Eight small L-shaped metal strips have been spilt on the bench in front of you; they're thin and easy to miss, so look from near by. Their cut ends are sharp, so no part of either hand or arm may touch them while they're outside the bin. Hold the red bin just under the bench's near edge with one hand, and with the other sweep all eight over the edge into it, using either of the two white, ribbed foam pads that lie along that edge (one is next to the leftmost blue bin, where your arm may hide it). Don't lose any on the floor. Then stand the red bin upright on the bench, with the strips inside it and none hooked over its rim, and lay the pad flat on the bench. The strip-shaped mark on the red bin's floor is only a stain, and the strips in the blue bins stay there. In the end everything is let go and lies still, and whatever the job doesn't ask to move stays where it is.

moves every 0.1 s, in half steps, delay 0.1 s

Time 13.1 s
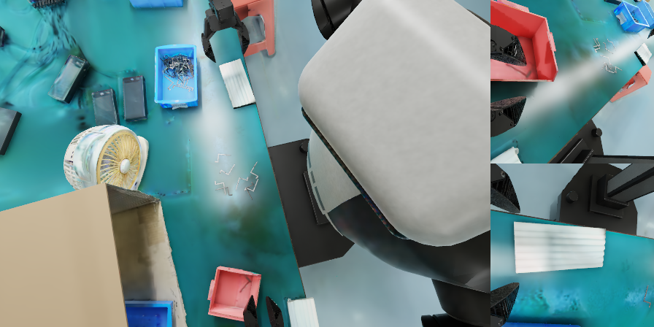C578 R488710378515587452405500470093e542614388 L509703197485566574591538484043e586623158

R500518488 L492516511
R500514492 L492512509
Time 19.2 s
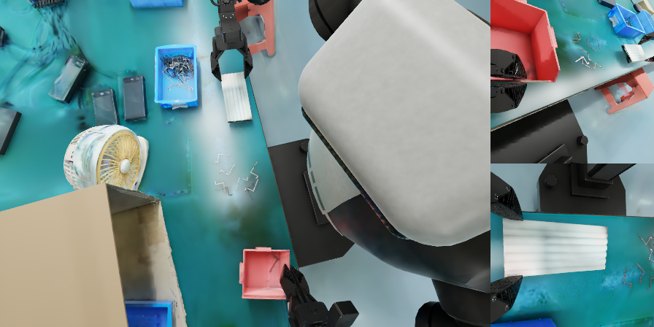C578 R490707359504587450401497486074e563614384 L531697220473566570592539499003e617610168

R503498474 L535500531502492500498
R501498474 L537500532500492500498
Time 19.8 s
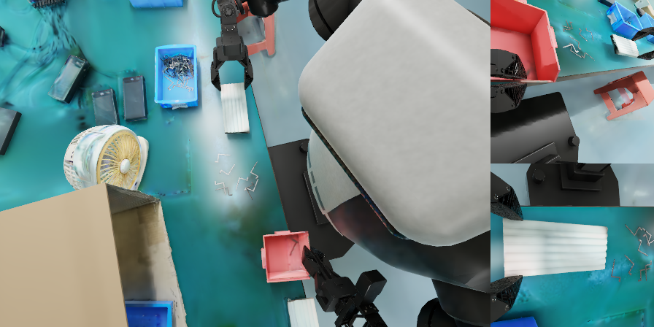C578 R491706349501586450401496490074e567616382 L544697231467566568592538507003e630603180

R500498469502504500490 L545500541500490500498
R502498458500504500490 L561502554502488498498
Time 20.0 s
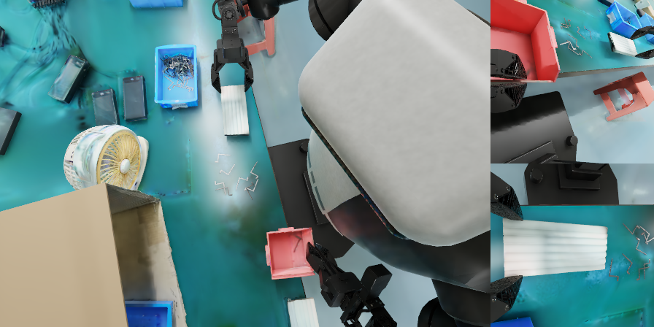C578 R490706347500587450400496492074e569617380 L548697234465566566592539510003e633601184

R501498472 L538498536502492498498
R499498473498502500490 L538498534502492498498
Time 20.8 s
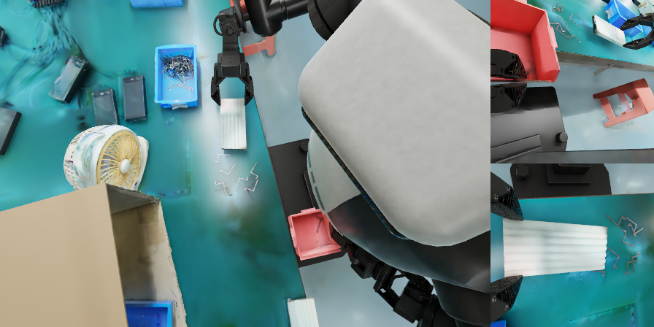C578 R489706335498587451400497498074e571620377 L564700249458566562590540519003e640592198

R477498473 L523540529503500496498
R468500476 L510560520502506498498
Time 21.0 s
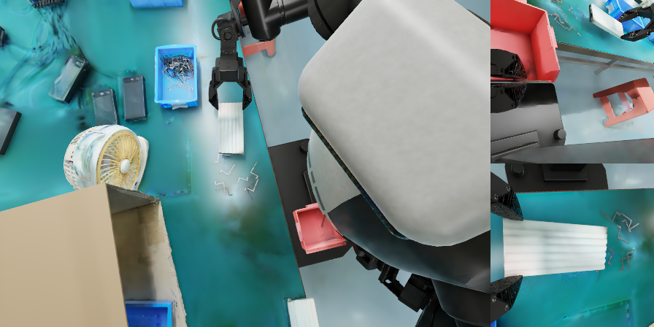C578 R488706333498587450400497499074e569622376 L567703252458566563590538520003e640594200

R466500475500500500490 L505562517500506500498
R468500477 L501564515500508500498
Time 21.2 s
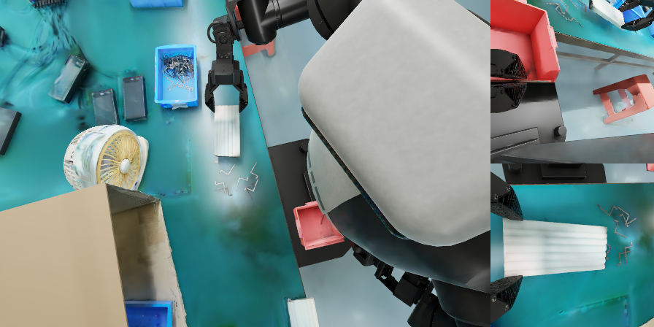C578 R484706330498587450400497499074e567623376 L567710253460566564591538518003e638599199

R468500477500502500490 L499570514502508500498
R465500479 L498574512502510502498
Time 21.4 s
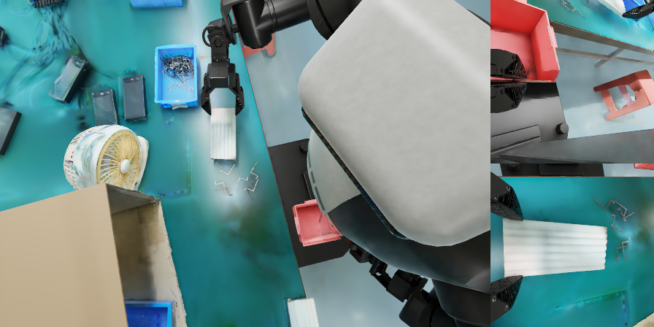C578 R482706329497587450400497500074e565625375 L567715254461566564591538516003e637603199

R478500486 L500546508500506500498
R476500485 L498546512500506500498
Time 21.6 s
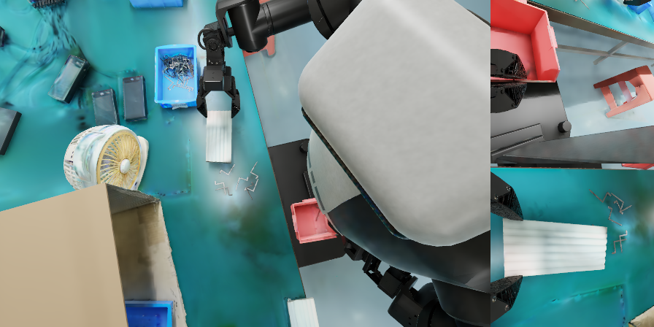C578 R479706327497587450400496500074e562627374 L567722255463566566591539513003e633610198

R469502482 L497560518500508500498
R465500479500500502490 L492566519500508500498
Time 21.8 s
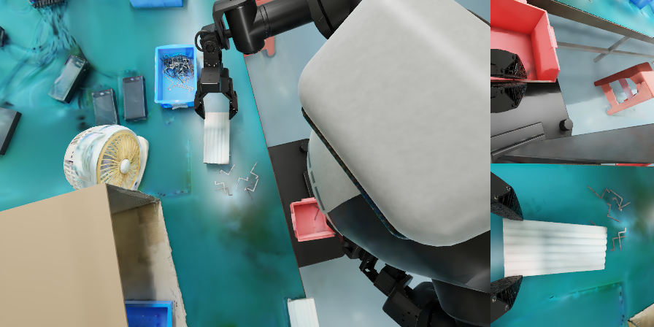C578 R477707325497587450400497500074e561627374 L567726255464566566592538512003e631613198

R462500476 L481552537502506500498
R458502474500502500490 L473542554
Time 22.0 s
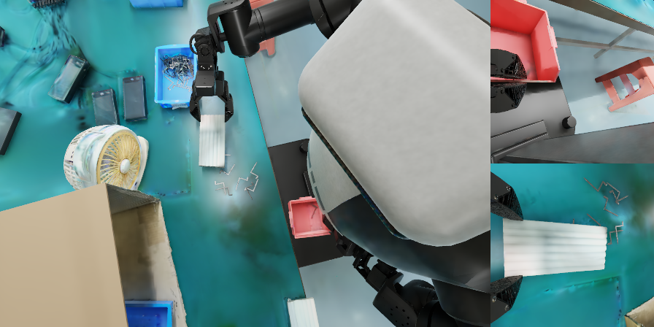C578 R473707323496587450400496501074e557630373 L566734258466566567592538509003e627620199

R468500477 L477526546502504500498
R471500480 L474510550
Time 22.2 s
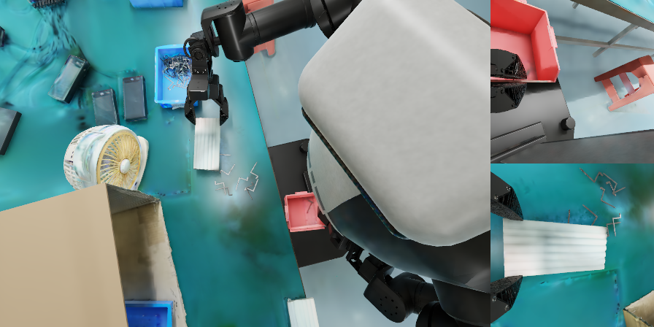C578 R469707320496587450400496501074e554631372 L563737263467565568592538508003e624624201

R471504482 L466502559500500500498
R467502479500502500490 L457494573
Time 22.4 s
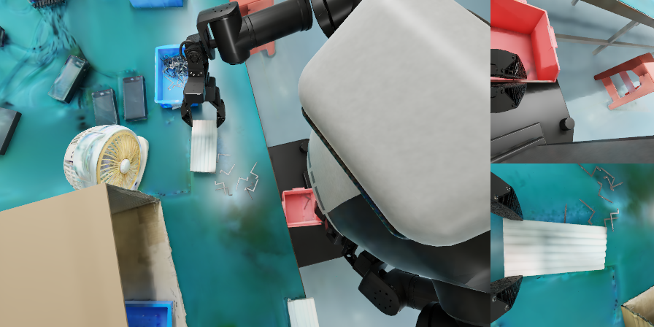C578 R466707319496587450400496502074e551632371 L560738267467566567592538508003e623625204

R473508483 L457494573e484518519
R478514486 L456494571502498502498e481520515
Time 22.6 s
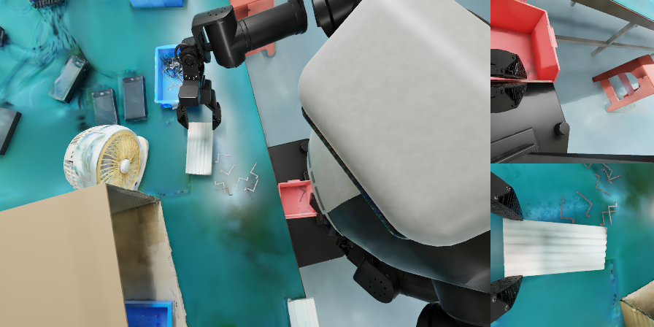C578 R464708317496587450400497502074e549633370 L557738272467566567592538508003e622627206

R481516490 L462492570
R487510493502500500490 L476492550
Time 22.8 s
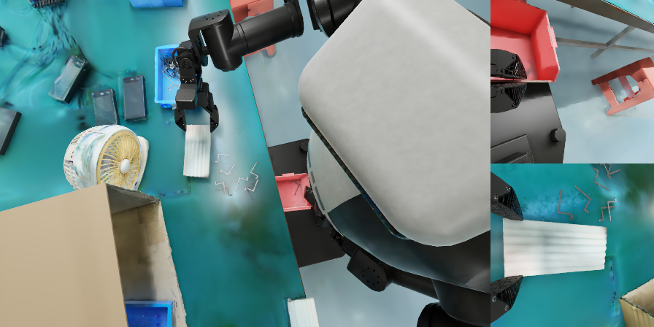C578 R463709316496587450400497503074e547634369 L553737278466566567592538509003e621629207

R491510496 L478494539
R494514497 L481498535500498500499e486512497
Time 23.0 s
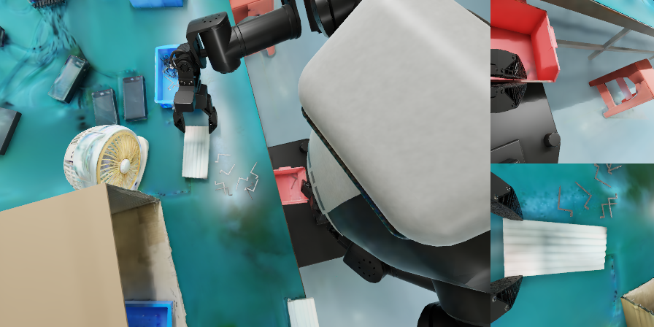C578 R461711316496587451400497503074e546635368 L551737283466566567592538509003e619630210

R494514499 L479496537e483514493
R496512499 L487494534
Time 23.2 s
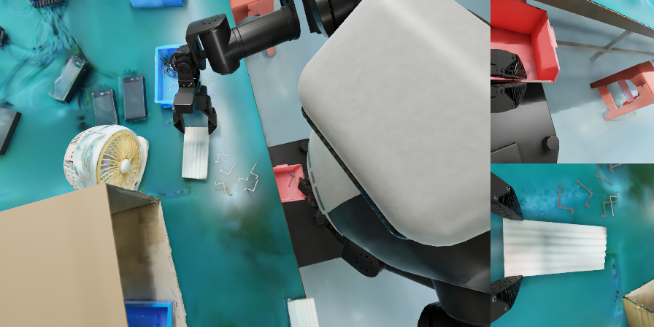C578 R461712315496587451400497503074e545635368 L548737286465566567592538510003e618631210

R494508499 L489496526
R496506499502500500490 L490498522
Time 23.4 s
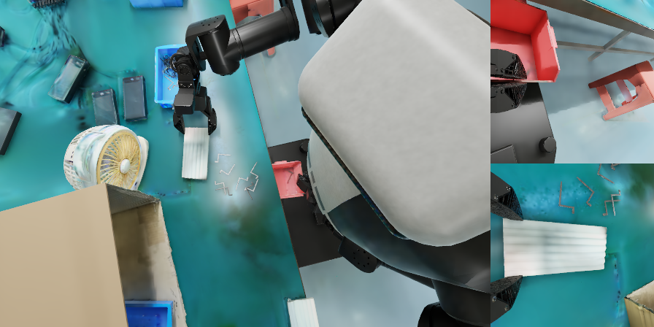C578 R461713315496587451400497503074e545635368 L547736288465566567592539510003e617632210

R496506499 L492500519e488510489
R496504499 L493500515e487510483
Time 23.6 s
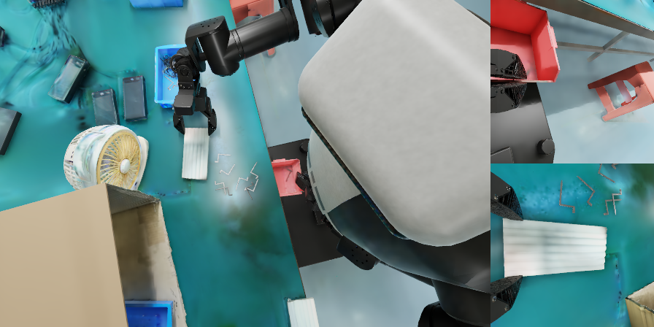C578 R461714315496587451400497503074e545636367 L546737290465566567592538511003e616633210

R496504499 L497498514
R496504499 L495496515
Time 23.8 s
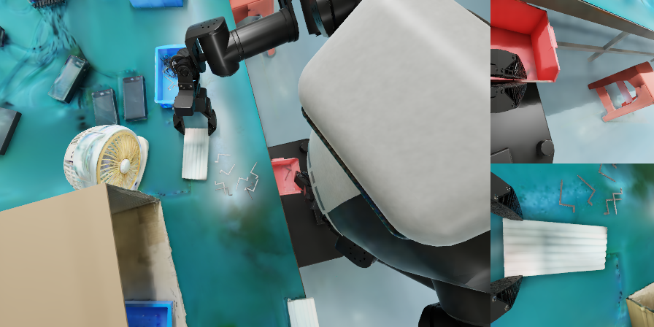C578 R461714315496587451400497503074e544636367 L546737291465566567592538510003e615633209

R496506501 L493498515
R498504502 L493498513e490508490
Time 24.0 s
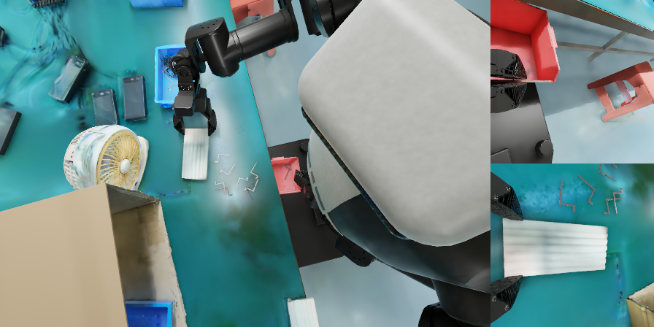C578 R461715315496587451400497503074e544636367 L545736292465566567592539510003e615634209

L498500508e490506486
L503498505
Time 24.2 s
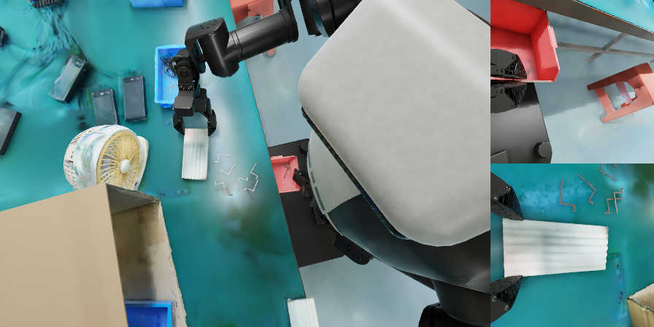C578 R461715315496587451400497503074e544636367 L545737292465566567592538510003e614634208

L501498506
L499498504
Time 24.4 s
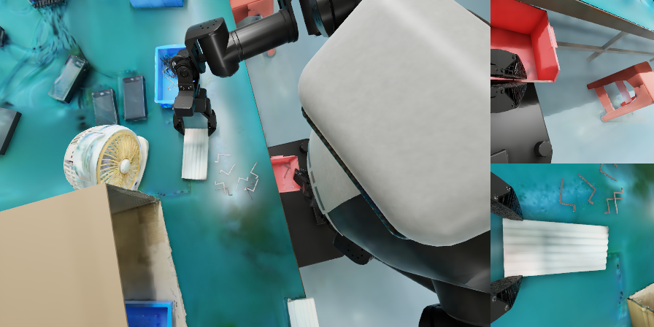C578 R460715315496587451400497503074e544636367 L545737292465566567592538510003e614634207

L499498504
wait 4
R514502501502500500490 L500500502
R531504500504500501490 L499500504
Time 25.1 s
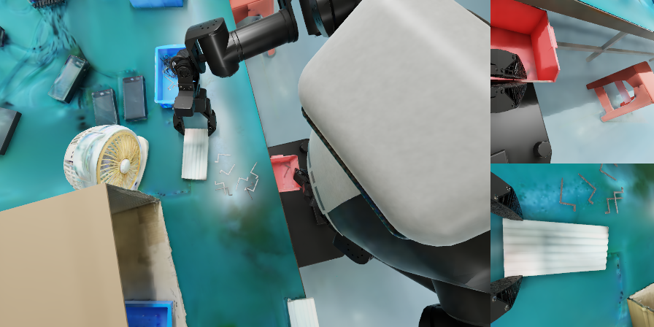C578 R460715315495588452400496503074e545636367 L545736293465565567592539510003e614634207

R549504499 L501500506
R560506497503500496490 L501500506
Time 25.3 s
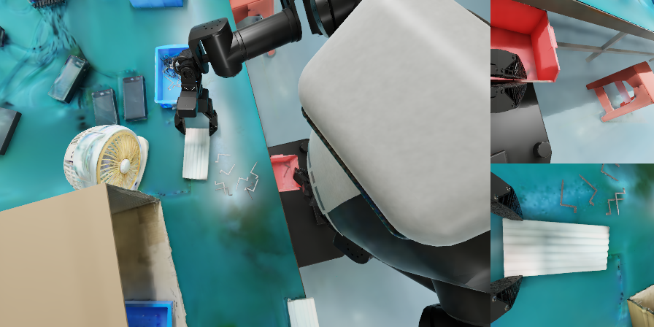C578 R462714315494588453400494503074e547635368 L545736293465565567592539510003e614634208

R564506498 L503500505e492504488
R565506498503498494490 L503500505e491504484
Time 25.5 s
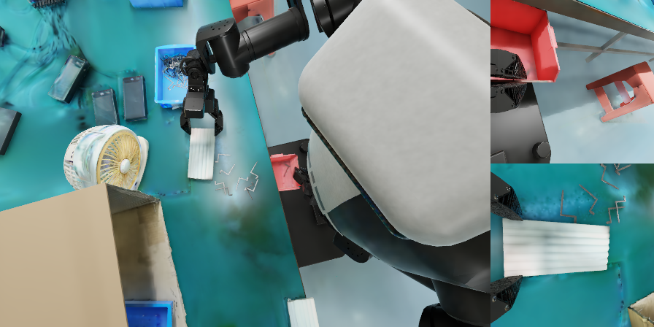C578 R467714315493588454400494503074e551634368 L545736294465565567592539510003e614635207

R567506499503500494490 L503500505
R565506498 L501498506
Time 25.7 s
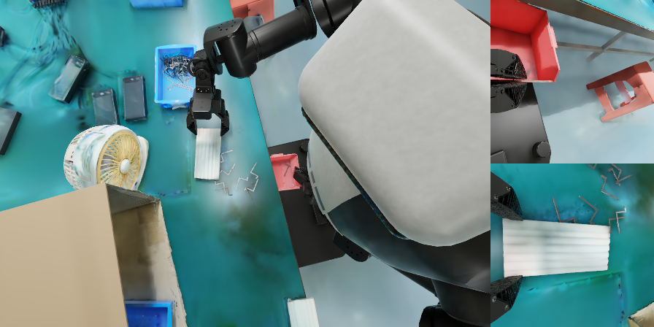C578 R473714315494589455400494503074e557633369 L545736294465565567592539510003e613635206

R567506499501500496490
R567506499503498496490 L501500504
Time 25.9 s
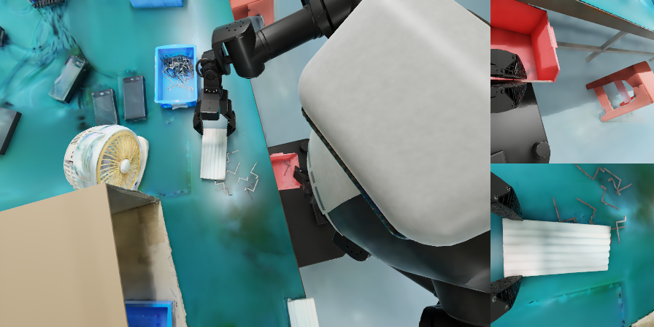C578 R478714315493589456400494503074e561631369 L545736294465565567592539510003e613635206

R547506499
R543506498 L501500504e492504488
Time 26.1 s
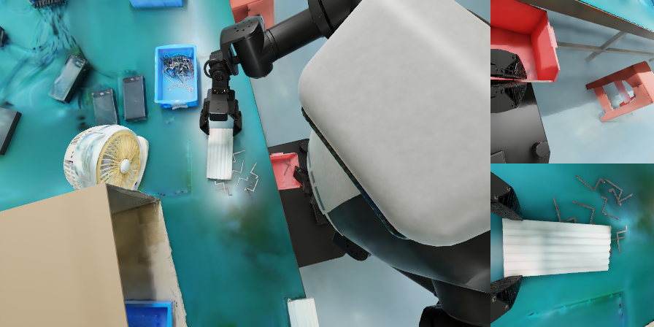C578 R482715315494590456400494503074e564630370 L545736295465565567592539510003e612635206

R543504498501500496490 Le492504486
R547504499 L504500503
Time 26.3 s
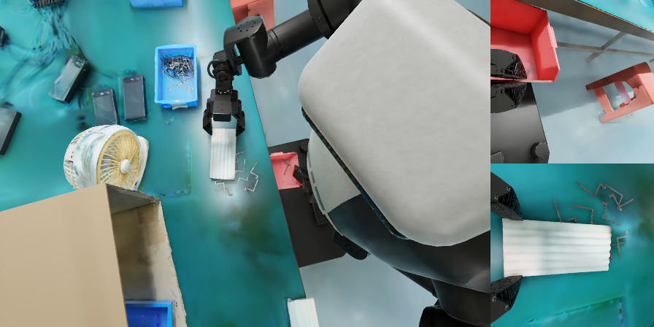C578 R484715315493590457400494503074e566629370 L545736295465566567592539510003e612636205

R535504499
R529504499501500494490
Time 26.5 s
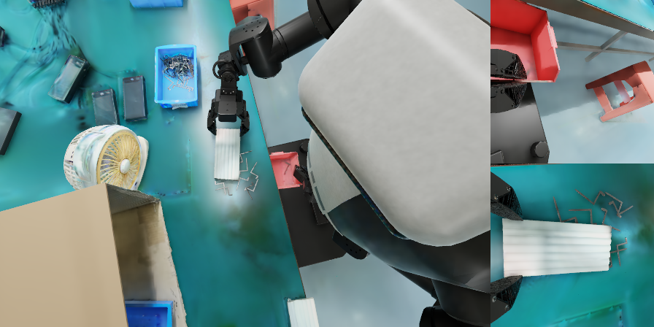C578 R487715315494590457400495503074e568628370 L545736295465565567592539510003e612636205

R527504499 L500500500
R529504497
